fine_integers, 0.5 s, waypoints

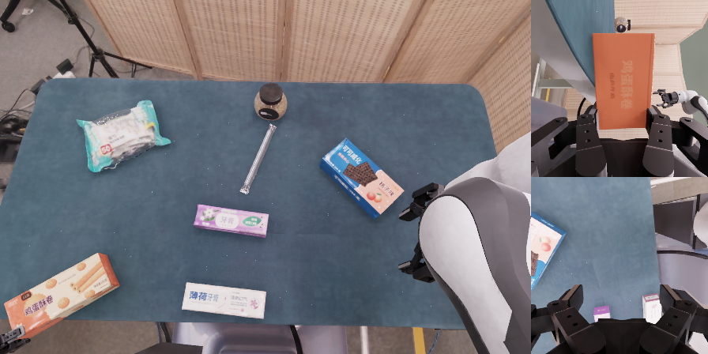R 351 -240 291, -12 16 -98, -98 12 14, 85. L 114 537 26, 58 -82 2, -1 2 100, 43. Camera 241 -5 842, 35 3 -94, 9 -100 0
35129,-24019,29124,-20463,23463,3190,8494,11398,53691,2592,14953,4773,4815,4341

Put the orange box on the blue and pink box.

39954,-20801,26594,-16348,25343,9430,8493,13172,53115,11767,15140,4767,4716,4269
